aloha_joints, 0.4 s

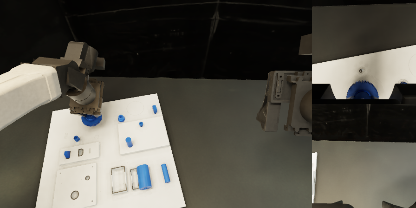R joints 1 72 70 -41 1 1, 336 -250 218, 73 -1 -68, -1 -100 0, 73. L joints -9 115 91 -41 -14 -7, 438 214 64, 43 17 -89, 5 -98 -17, 30. Camera 131 -18 539, 59 5 -80, 3 -100 -3
[-0.157, 2.015, 1.584, -0.723, -0.240, -0.118, 0.41, 0.009, 1.258, 1.229, -0.716, 0.018, 0.009, 0.99]

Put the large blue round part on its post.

[-0.149, 2.022, 1.589, -0.688, -0.277, -0.113, 0.26, 0.009, 1.258, 1.229, -0.716, 0.018, 0.009, 0.99]
